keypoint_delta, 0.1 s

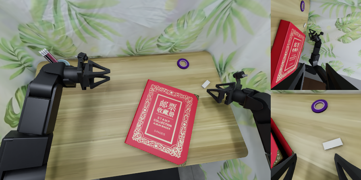R 412 545 219, -48 67 57, 86 24 45, 72. L -84 410 211, 98 16 12, 13 -97 22, 39. Camera 620, 5 93 35, 100 -5 0

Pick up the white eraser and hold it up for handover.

R505504512501508498509497508 L500500500499505499501496501
